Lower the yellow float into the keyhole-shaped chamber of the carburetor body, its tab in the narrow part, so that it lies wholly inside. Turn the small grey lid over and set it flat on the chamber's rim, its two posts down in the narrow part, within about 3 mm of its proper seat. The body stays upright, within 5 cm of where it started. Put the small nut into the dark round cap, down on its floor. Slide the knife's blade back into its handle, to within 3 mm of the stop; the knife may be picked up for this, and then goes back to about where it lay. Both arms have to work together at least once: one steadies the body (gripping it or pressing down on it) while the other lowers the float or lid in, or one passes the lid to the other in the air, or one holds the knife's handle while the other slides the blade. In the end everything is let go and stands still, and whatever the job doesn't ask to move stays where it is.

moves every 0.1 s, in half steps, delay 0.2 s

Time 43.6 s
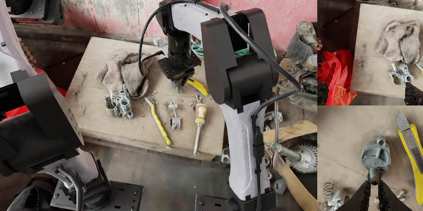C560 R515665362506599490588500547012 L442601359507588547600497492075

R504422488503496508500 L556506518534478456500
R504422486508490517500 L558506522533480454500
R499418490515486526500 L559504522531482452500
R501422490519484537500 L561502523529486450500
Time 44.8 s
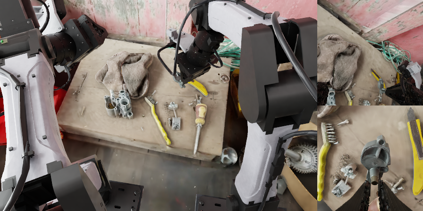C560 R519654358470595501574523564012 L467617359540556572572432513075

R475430519543472556500 L565496509514510445500
R475426517543472556500 L565492509512512445500
R476422515543472556500 L566492507509514447500
R476420513543472556500 L566490505507518447500
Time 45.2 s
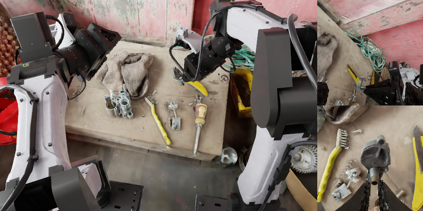C560 R519652359452587506563530572012 L474621360553545572554417513075

R477420509543472556500 L564490505505520448500
R477420507543472556500 L564498503501524450500
R479422505542472558500 L564500501499526451500
R479424503540472558500 L565498499496528453500
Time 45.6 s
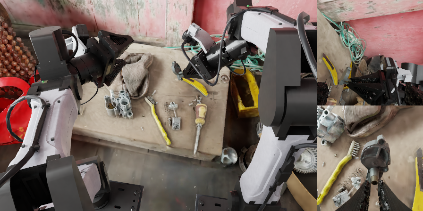C560 R519648360433573510548533581012 L483625360566531568531406513075

R482432500536472558500 L565496497496528455500
R482448498526480546500 L547486496502522470500
R484446498522482543500 L541484494504522474500
R486438498521484541500 L537482493503522476500
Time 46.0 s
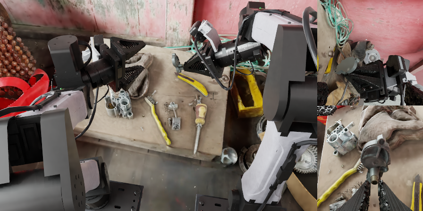C560 R518644361418556512531527591012 L492630360579520558510403520075

R490438499519484541500 L542496490499522478500
R492446497513490534500 L534498487498518484500
R493448495512492532500 L528492488502516486500
R491448493508494529500 L524490489502514488500
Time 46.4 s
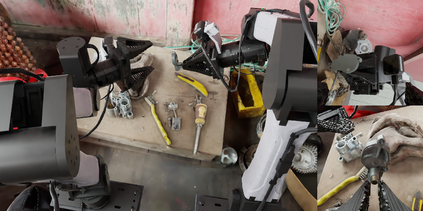C560 R517642361410544508520522596012 L497631361585513551500403524075

R494448497508494529500 L526498487500516488500
R496450497506496529500 L526500487500516488500
R496452497504498527500 L522500487501514490500
R496450497502498527500 L520498487501512492500
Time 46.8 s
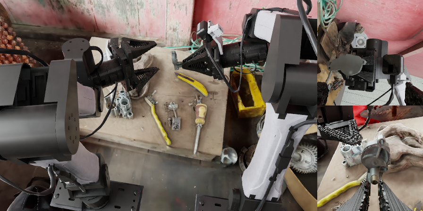C560 R517640361407536505513518597012 L500631361588509546496404526075

R496450497503498525500 L522496487501512492500
R498452500501502522500 L518498486501510494500
R498456498497504520500 L514500488501508496500
R498456500496506518500 L510496489502506498500
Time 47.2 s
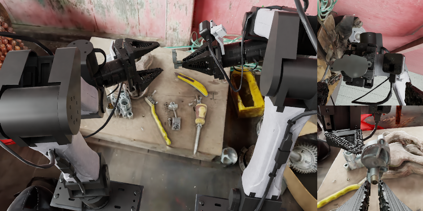C560 R517639361405531503508515599012 L502632361590506542493404528075

R498460502496506516500 L508498489502506498500
R499462504494506515500 L508500489
R500466502494506513500 L507500491
R500476502495504509500 L507500491
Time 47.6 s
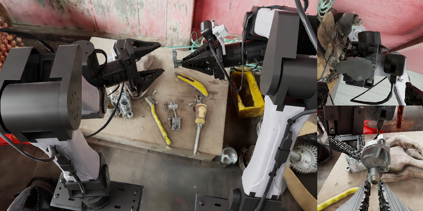C560 R517637360404527503507515599012 L503631360591505541492405529075

R498488498495502505500 L505502493
R498494498 L503502496
hold
hold
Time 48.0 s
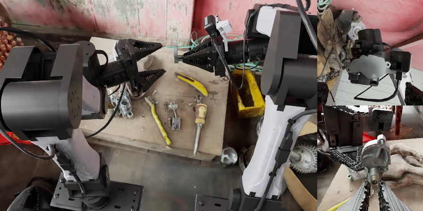C560 R517634361403523504509517598012 L504631359592504539492404528075

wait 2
L505502505
L511500510
L520498515
L521494523502498502500
